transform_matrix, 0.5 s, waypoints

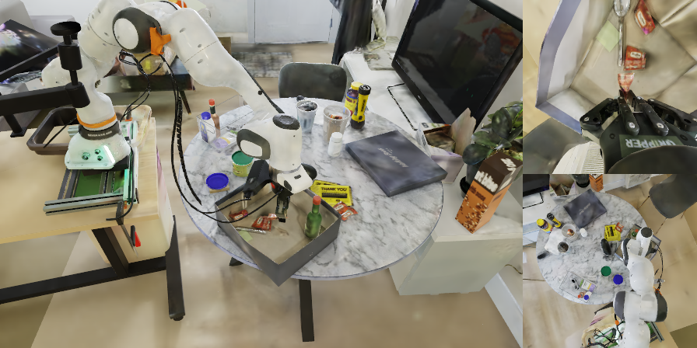R 532 -440 92, -1 -8 -100, 45 89 -7, 17. Camera 307 -1080 907, 17 71 -68, 97 -24 -1
matrix: -0.892 0.452 -0.013 0.532 0.452 0.889 -0.075 -0.440 -0.023 -0.073 -0.997 0.092; gripper: 0.017

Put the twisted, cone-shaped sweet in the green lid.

matrix: -0.889 0.457 -0.037 0.509 0.458 0.886 -0.065 -0.320 0.003 -0.075 -0.997 0.160; gripper: 0.000
